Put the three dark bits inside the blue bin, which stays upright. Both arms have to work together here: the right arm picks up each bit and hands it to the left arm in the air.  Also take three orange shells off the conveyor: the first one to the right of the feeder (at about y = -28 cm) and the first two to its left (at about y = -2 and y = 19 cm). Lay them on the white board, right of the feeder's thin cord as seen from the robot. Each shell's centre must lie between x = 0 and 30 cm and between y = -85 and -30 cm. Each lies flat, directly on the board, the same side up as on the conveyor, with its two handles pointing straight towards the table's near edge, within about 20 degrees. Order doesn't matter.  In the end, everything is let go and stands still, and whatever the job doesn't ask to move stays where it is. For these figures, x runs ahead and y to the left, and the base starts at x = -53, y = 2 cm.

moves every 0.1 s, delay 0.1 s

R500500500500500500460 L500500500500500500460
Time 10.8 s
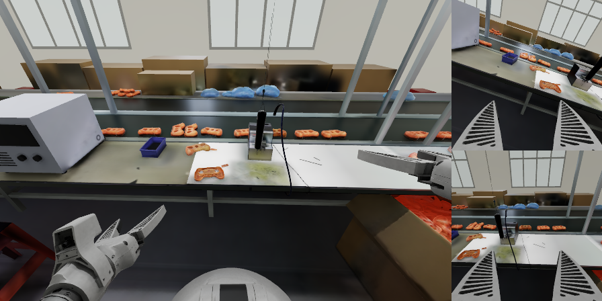C534 R588559332499537593600501501119e608586213 L441610331500540592595471513119e456564169 E500533

R500499500500500500460 L500499500500500500460
R500499500500500500460e501495491 L500499500500500500460e487498498
R500499500500500500460e500495491 L500500500500500500460e487498498
R500501500500500500460 L501500500500501500460
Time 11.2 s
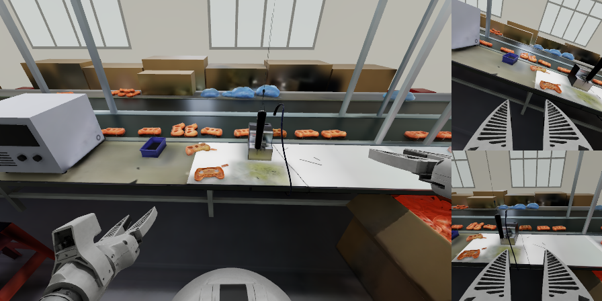C534 R588559332499537593600501501067e608585212 L441610331500540592595471513067e454564169 E500533

R501500500500500500472 L500501499500500500477
R500500500500500500488 L500501500500500500493
hold
hold
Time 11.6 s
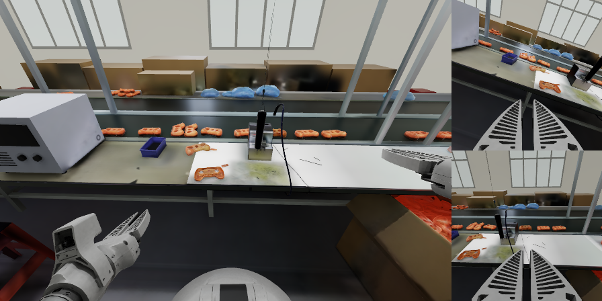C534 R588559331499537593600501501013e608585211 L441610331500540592595471512020e453564169 E500533

hold
R498498502e500500501
R493492507503498501500e502502506
R482485513505494503500e502505513
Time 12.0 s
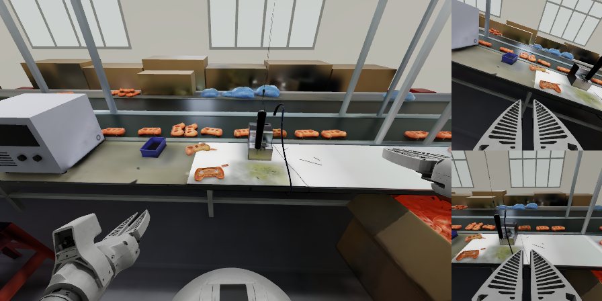C534 R588558332499536593600501501013e609585212 L441610331500540592595471512020e453564169 E500533

R475474520508492504500e505506522
R468464525511490504500e507506530
R460455526513488504500e508507536
R454447525515486505500e509505542
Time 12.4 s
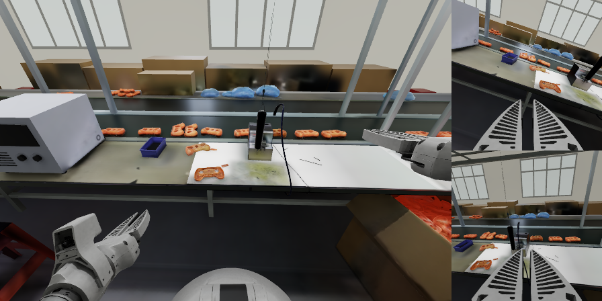C534 R577549340486526596599505513013e610587221 L441610331500540592595471512020e453564169 E500533

R448440524517484504500e509503546
R442434519518483503500e510499550
R436430512519481502500e511493553
R432429505519480500500e511489554
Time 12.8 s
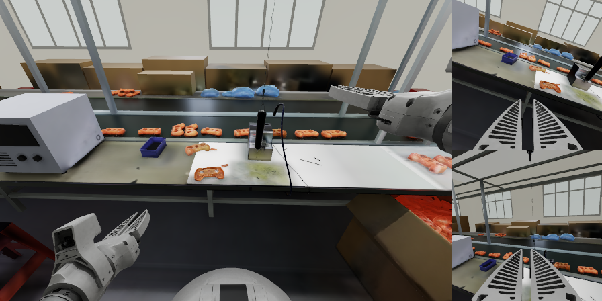C534 R554526349463503593593505537013e614587238 L441610331500540592595471512020e453564169 E500533

R430430496520480498500e511483554
R428434488521480495500e511479552
R427441480520480494500e510475550
R429449474520481492500e510470546
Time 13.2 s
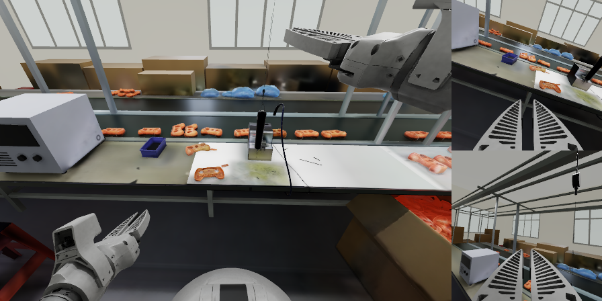C534 R525501347438483576578489562013e617581258 L441610331500540592595471512020e453564169 E500533

R432459470521482489500e510467541
R435471467520482487500e510465536
R440483466519484486500e510463530
R447494467519486485500e510463524
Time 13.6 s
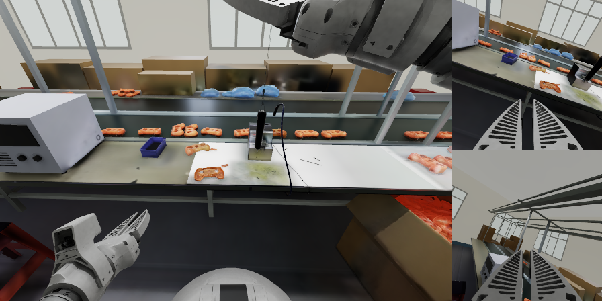C534 R497489335417477551556461573013e620569273 L441610331500540592595471512020e453564169 E500533

R454506470518487483500e510463518
R463515476517489483500e510463512
R471521481516491483500e510465507
R479527486515492482500e510467504
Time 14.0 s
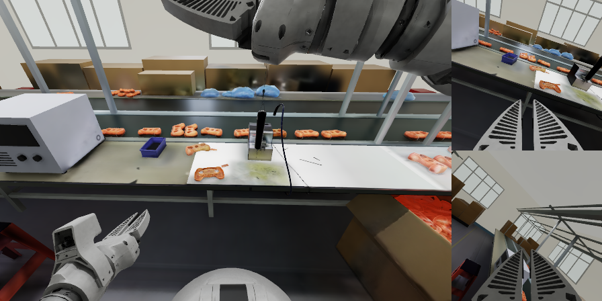C534 R479495324406489531530434569013e624556280 L441610331500540592595471512020e453564169 E500533

R487530492514494483500e509470500
R494530497512496484500e509473497
R498531500510497485500e508477495
R503527503510497487500e507480494
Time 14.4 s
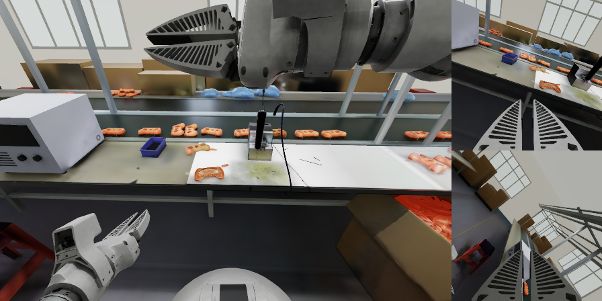C534 R473509321403507522507419558013e627545280 L441610331500540592595471512020e453564169 E500533

R505523504508498489500e506484493
R506519505506499491500e504487494
R506513504504499493500e503491496
R504506503503500496500e502494497
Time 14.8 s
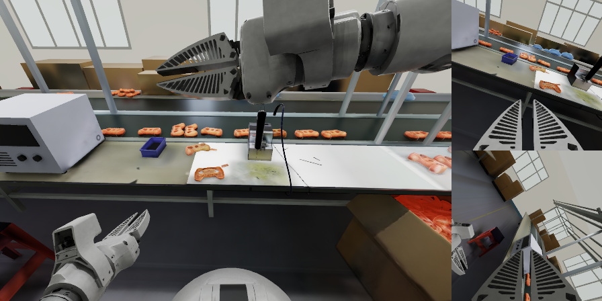C534 R474518322404519521494414551013e629540278 L441610331500540592595471512020e453564169 E500533

R502501502e501497499
hold
hold
hold
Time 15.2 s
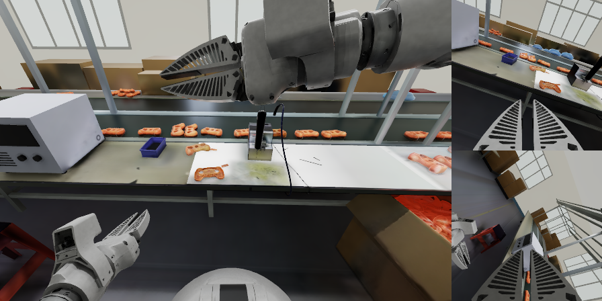C534 R475520323405522521491413548013e630538277 L441610331500540592595471512020e453564169 E500533

hold
R500499500e500501501
R499497502502499501500e499501502
R498496504504499501500e499502503
R497491505506499502500e498501505
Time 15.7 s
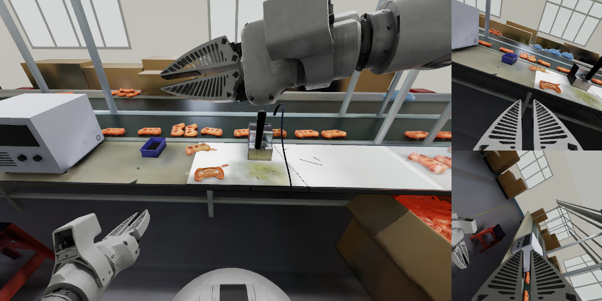C534 R475519323405521521491412547013e630539278 L441610331500540592595471512020e453564169 E500533

R495488505508498502500e497501507
R494487506509497502500e497501509
R493485505512497502500e496501510
R492485504514497502500e496501510
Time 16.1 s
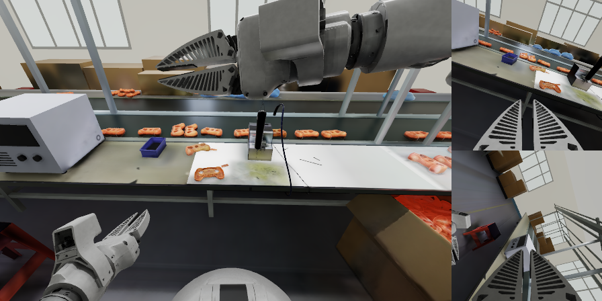C534 R473516325404517521492407536013e628540280 L441610331500540592595471512020e453564169 E500533

R490489501514495502500e495501511
R489492499515494501500e495500512
R488495496517494499500e494498513
R486501493518493498500e494497514
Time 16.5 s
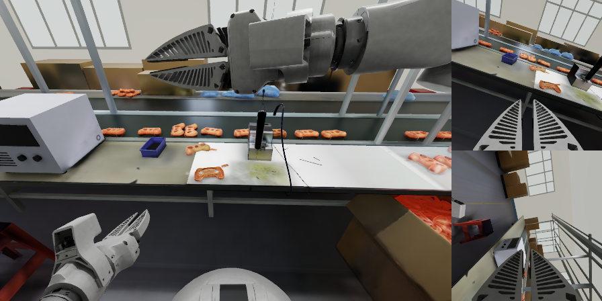C534 R470514326402512518491402519013e627540283 L441610331500540592595471512020e453564169 E500533

R485508490518491497500e493496514
R485516488519490496500e493495514
R486524486519490494500e493494513
R488533483519489492500e493492513
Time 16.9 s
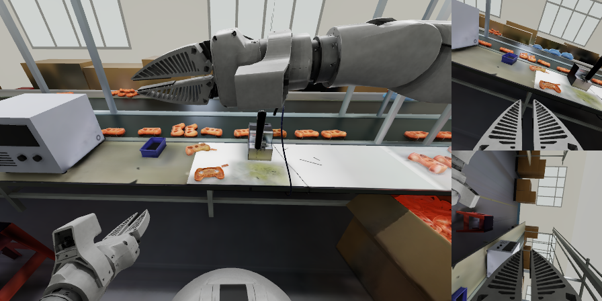C534 R464521323401514509485402488013e624539289 L441610331500540592595471512020e453564169 E500533

R491543482519487490500e493490513
R496553482518487488500e493489513
R502561483518487486500e493487512
R509569485517486484500e493486511
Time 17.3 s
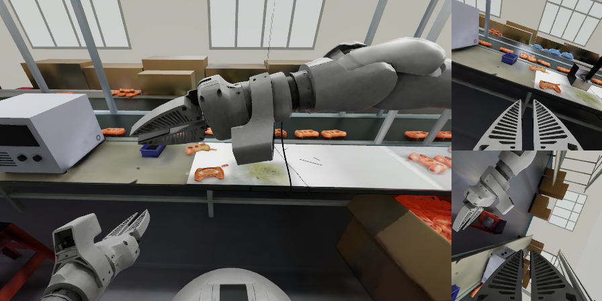C534 R461543316404529498474412460013e622536293 L441610331500540592595471512020e453564169 E500533

R517574489516486482500e493484511
R527579493515486480500e494483510
R537581497514486479500e495483508
R548580502513487478500e495482506
